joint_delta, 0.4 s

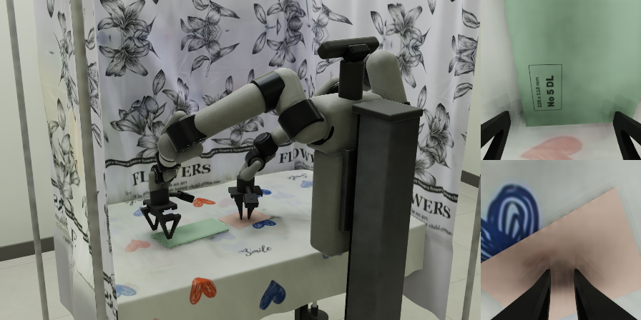R joints -64 13 -92 -78 -23 -1 -56, 401 35 14, 3 1 -100, 40 92 2, 21. L joints -45 59 -61 -91 -12 22 -64, 422 323 27, -7 1 -100, -100 -3 7, 90. Camera -1131 1080 824, 79 -53 -32, -56 -83 0

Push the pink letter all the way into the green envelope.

R503506499498501497503501 L507510492487507504511499
